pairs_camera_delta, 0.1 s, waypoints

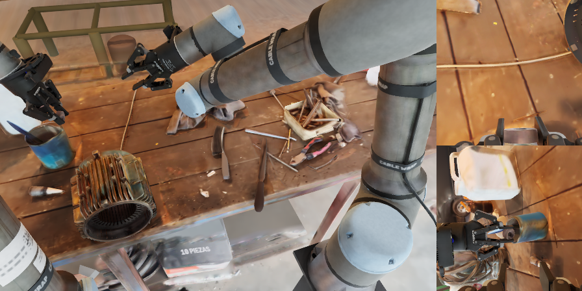R -234 -174 752, -87 37 34, 50 57 65, 38. L -456 -83 813, 38 61 69, 2 74 -67, 35. Camera 715, 0 -67 -74

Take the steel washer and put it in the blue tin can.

R: position x=+1 y=+0 z=+1 rotation rx=+0.3 ry=+0.2 rz=-0.1 grip=-1 | L: position x=-66 y=+13 z=-1 rotation rx=-0.7 ry=-8.7 rz=+5.7 grip=-34
